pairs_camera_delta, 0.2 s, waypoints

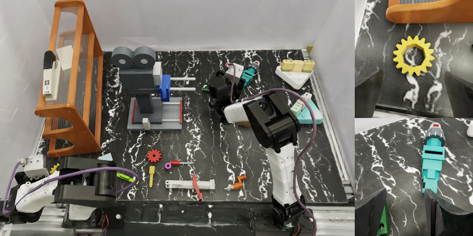R 220 -144 1089, 45 -65 61, 89 40 -23, 55. L -421 206 908, -11 -47 88, 99 -14 6, 87. Camera 921, -4 -52 -85

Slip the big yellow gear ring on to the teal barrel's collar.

R: position x=+32 y=+10 z=+4 rotation rx=-0.4 ry=+5.3 rz=+5.3 grip=+1 | L: position x=+0 y=+0 z=+0 grip=+1
